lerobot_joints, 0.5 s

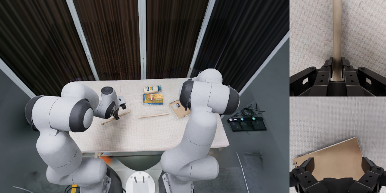R joints -11 22 -12 -130 -1 154 24, 497 -472 51, 0 -9 -100, -100 -1 0, 85. L joints -2 8 -12 -152 5 161 2, 407 139 51, 0 0 -100, -91 -42 0, 14. Camera -159 -43 1137, 56 -3 -83, -5 -100 0
{"right_j1.pos": -10.9, "right_j2.pos": 21.8, "right_j3.pos": -11.6, "right_j4.pos": -130.3, "right_j5.pos": -1.2, "right_j6.pos": 153.7, "right_j7.pos": 24.0, "right_grip.pos": 100, "left_j1.pos": -2.0, "left_j2.pos": 8.3, "left_j3.pos": -12.3, "left_j4.pos": -152.3, "left_j5.pos": 4.8, "left_j6.pos": 160.6, "left_j7.pos": 1.6, "left_grip.pos": 17}

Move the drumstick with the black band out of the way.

{"right_j1.pos": -10.9, "right_j2.pos": 21.8, "right_j3.pos": -11.6, "right_j4.pos": -130.3, "right_j5.pos": -1.2, "right_j6.pos": 153.7, "right_j7.pos": 24.0, "right_grip.pos": 100, "left_j1.pos": -2.9, "left_j2.pos": 8.0, "left_j3.pos": -13.8, "left_j4.pos": -140.0, "left_j5.pos": 3.7, "left_j6.pos": 147.8, "left_j7.pos": -11.2, "left_grip.pos": 0}
